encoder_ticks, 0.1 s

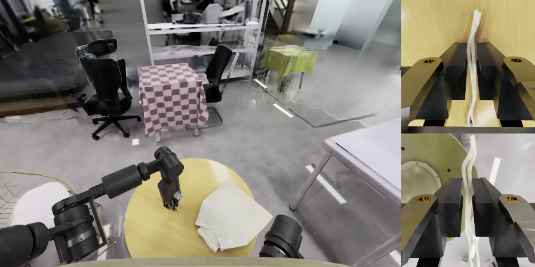R joints -85 88 42 -116 6 116 25, 234 -148 19, 1 1 -100, 43 -90 -1, 9. L joints -130 -106 148 -51 -26 86 68, 531 124 18, 0 -1 -100, -85 53 0, 9. Torso joints 155. Base. Camera 115 -1 787, 78 0 -63, 0 -100 0
1083,3048,2522,731,2113,3373,2337,9,573,844,3735,1463,1750,3028,2818,9,155,0,0,2048

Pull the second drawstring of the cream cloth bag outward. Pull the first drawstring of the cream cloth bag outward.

1083,3047,2522,728,2114,3373,2339,21,571,844,3734,1466,1748,3027,2818,21,155,0,0,2048
